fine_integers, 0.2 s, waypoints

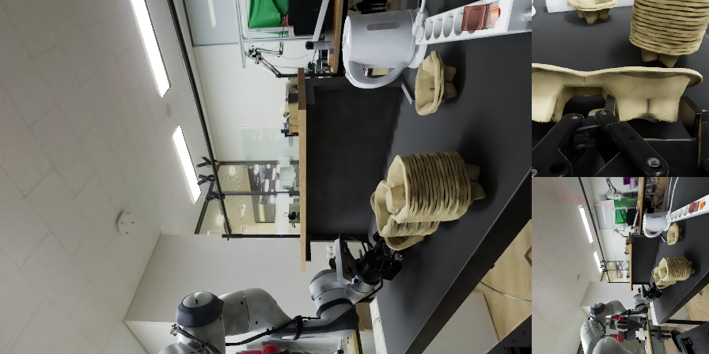R 463 89 47, 2 -93 -36, -100 -3 1, 62. Camera -30 -588 298, 73 68 11, 7 9 -99
46288,8880,4697,15005,-14472,10245,6207

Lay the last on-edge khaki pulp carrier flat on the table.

46812,9223,4944,15044,-14461,10166,8427
